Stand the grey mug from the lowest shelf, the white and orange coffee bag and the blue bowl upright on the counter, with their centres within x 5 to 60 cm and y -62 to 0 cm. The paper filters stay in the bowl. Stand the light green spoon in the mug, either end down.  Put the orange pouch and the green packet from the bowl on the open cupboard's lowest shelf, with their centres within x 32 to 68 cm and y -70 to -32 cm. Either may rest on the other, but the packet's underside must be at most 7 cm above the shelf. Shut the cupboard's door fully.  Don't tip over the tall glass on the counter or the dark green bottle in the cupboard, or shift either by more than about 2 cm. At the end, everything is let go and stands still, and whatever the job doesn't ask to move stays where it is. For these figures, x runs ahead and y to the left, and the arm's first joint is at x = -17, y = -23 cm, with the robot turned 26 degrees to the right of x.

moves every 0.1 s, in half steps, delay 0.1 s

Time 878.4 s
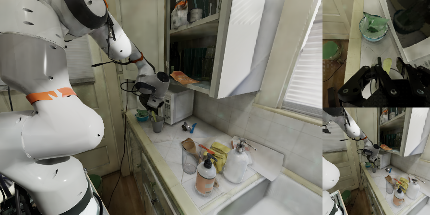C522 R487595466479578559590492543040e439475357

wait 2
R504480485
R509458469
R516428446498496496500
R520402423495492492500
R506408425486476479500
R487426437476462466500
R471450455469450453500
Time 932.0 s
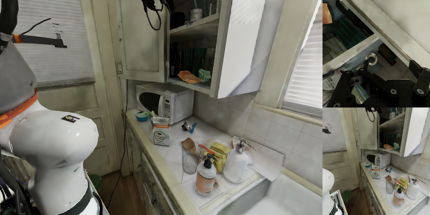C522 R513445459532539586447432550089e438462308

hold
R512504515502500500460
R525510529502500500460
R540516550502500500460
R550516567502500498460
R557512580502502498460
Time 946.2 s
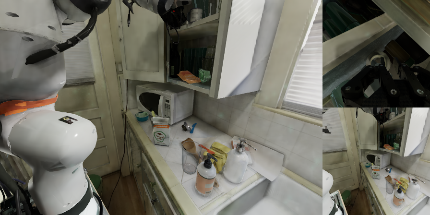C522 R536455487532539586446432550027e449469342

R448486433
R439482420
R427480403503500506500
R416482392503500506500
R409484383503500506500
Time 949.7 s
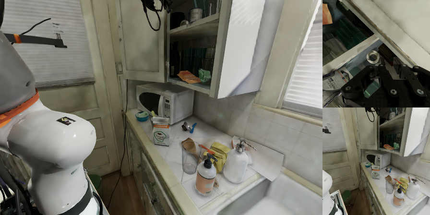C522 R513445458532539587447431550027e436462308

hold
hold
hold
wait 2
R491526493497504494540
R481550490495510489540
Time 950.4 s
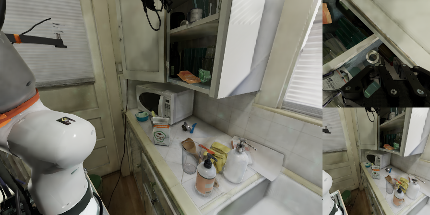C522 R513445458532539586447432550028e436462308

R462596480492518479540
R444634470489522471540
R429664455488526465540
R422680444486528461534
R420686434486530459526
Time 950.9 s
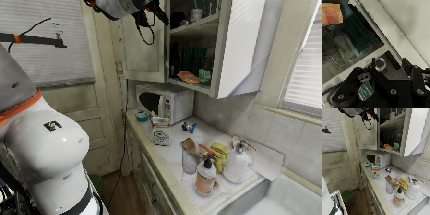C522 R507461460548537579444444561067e426463309

R422686426483532458517
R427686421481536456509
R435682417481538454500
R441676416482542450500
R444666414484544445500
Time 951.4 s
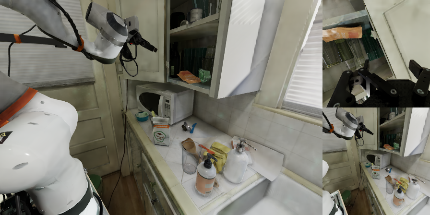C522 R491496456566533567443463574089e394474317

R444654426486544443500
R441640438490544441500
R434616467492542443500
R423596494496538444500
R413566536499530450500e432694521
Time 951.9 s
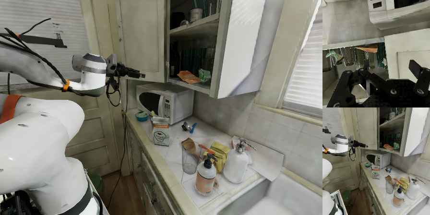C522 R475531451586521547454489588089e363506325

R403546573499524458500e462654540
R401520609501518468500
R404506633502516478500
R410490649502512486500
R412482656503508494500
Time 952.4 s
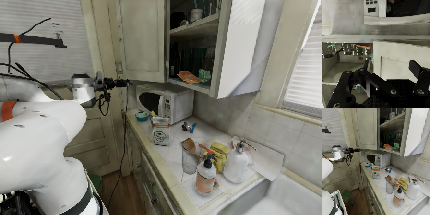C522 R457543463593503537463500593089e356528330

R413478660502506496500e546510624
R411478661500506498500
R407482661498506500500
R405484661496506500500
R412488650494504503500
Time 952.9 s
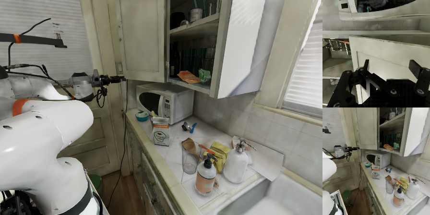C522 R440540492594498535465498594089e363531351

R419492640494504503500
R451496624494502503500
R478502613494502501500
R514508591494500499500
R536516573492496499500
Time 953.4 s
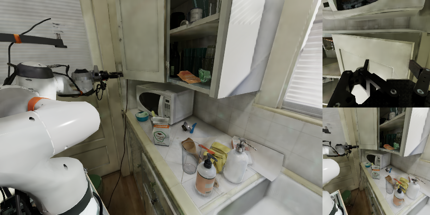C522 R431536515595500531469497595089e381534374

R540520550492496499500
R540522532490498499500
R518520520490498499500
R500520514490496499500
R487520509492496499500
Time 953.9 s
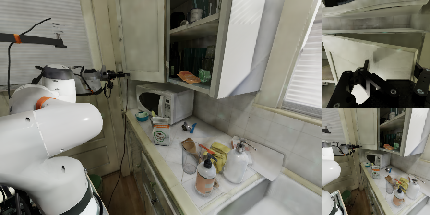C522 R442535524595499531469497595089e395537384

R483520508492496501500
R485520506492496501500
R487520505492496501500
R490516505492498499500
R492510501
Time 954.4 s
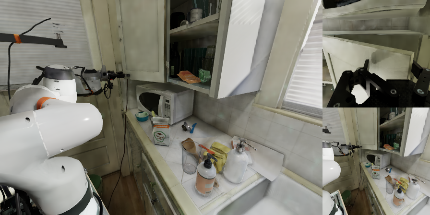C522 R441537525595500532468498595089e396537384

R496502500
hold
R502494498
R502494498
hold
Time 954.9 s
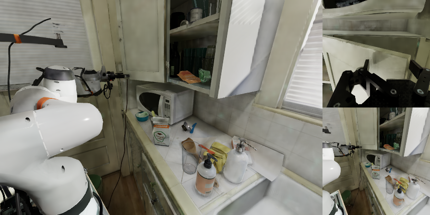C522 R440538525594500533467501594089e396538384

hold
hold
hold
hold
hold
hold
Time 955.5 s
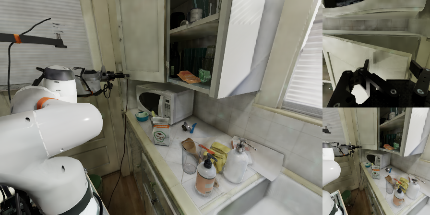C522 R440538525595500532468501595089e396538384

R493502475500502500500
R484502447500506500500
R473500414502510500500
R464500389502514502500
R465500381502514502500
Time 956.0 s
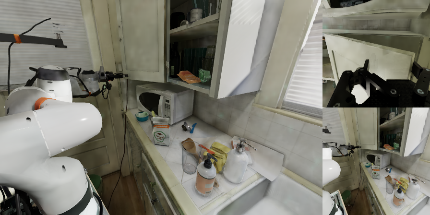C522 R437538520595499530470502595089e390538381

R473502380502516504500
R477504362502516504500
R479504343502518504500
R485506321502518504500e394450359
R489506302502520504500e399448346
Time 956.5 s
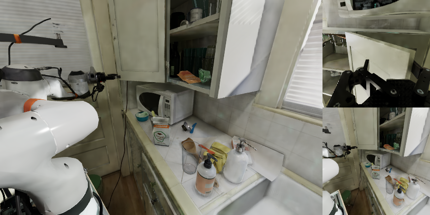C522 R428537502597498523477501597089e374535366

R500508293500518504500
R510510292498518504500
R524512292499514506500
R532514293499512506500
R544516298497510508500
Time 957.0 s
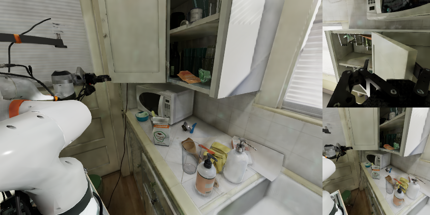C522 R424537474599500513487499599089e360531344

R553518301497508508500
R565520306495508513500e490442332
R574522313496506517500e504438337
R585524322494506523500
R592528329495506529500
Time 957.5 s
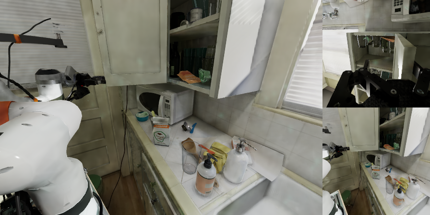C522 R429535439600505505495498600089e355524316

R601530338494506533500
R608534345492504537500
R619534354493504543500
R626536360493502549500
R631538369494502553500
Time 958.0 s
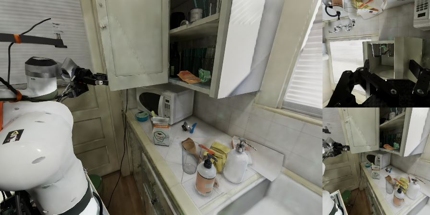C522 R445532412597523498503496600089e360513295

R634540379494500555500
R639542390494500557500
R644544400494500557500
R652542413493496549500
R655540425494492541500
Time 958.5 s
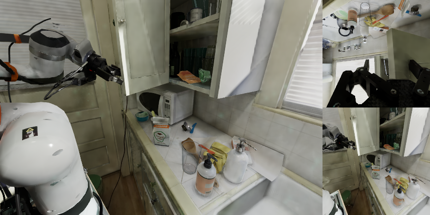C522 R469529392584554495508496600089e371501283

R647538442493490531500
R640532453492488521500
R631530466492490517500
R626530476490490515500
R617532485489490513500
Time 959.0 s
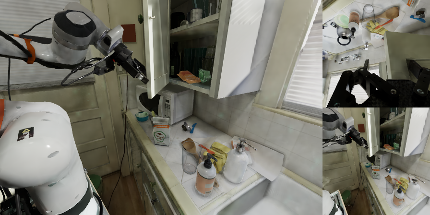C522 R495527382572569500505495600089e377492285

R608532492489490511500
R599532503489490511500
R592532510489488509500
R602532517489488507500
R613534524490488505500
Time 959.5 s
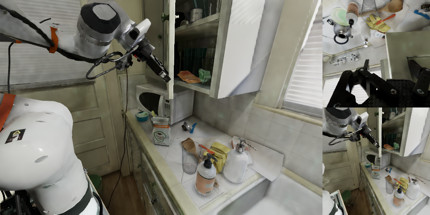C522 R514525379568573502502495600089e384482294

R612536528490488503500
R604538533490488503500
R595540540490488505500
R587540543490488505500
R582540547490488503500
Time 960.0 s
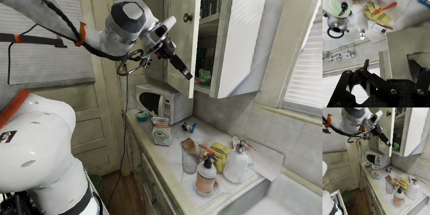C522 R533524381568573503500496600089e396472305

R580540552490486503500
R574540552490486503500
R566540551492488503500
R543542544492488503500
R520542534492490503500
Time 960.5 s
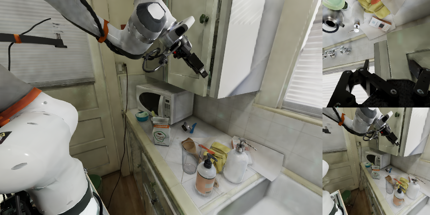C522 R547523385568574504498497600089e408466312

R503542528492490503500
R492542521492492501500
R486544520492492501500
R486544520492492501500
R486542518494492501500
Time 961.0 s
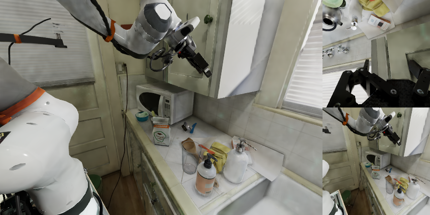C522 R551523388567574505496498600089e413464314

R487534511496494502500
R490522505
R492508501
R494500501
R496496500
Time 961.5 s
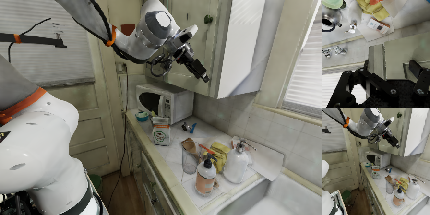C522 R550529390566575505493500600089e415464315

R496496500
R496496500
R496496498
R496498498
R498498496
hold
R500500496
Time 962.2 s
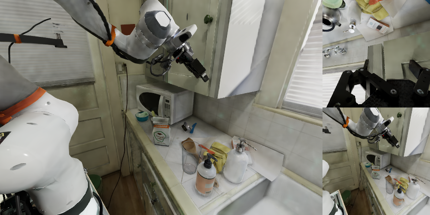C522 R550528390566575505492500600089e414464315

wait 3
R504502502
R509502505
R509502505
R515502506
R519502510
R521502512
R526500513
R528498515
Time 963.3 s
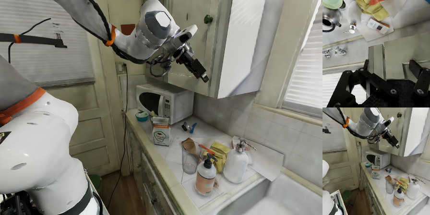C522 R550529390566575505493500600089e415464315

R530496515
R530496515
R530496515
R532494515
R532494515
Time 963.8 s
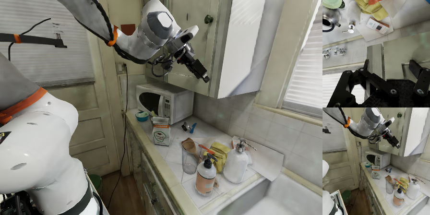C522 R551529391566575505493500600089e416463315

R534494514
R534496512
R534496512
R532496513
R532494515
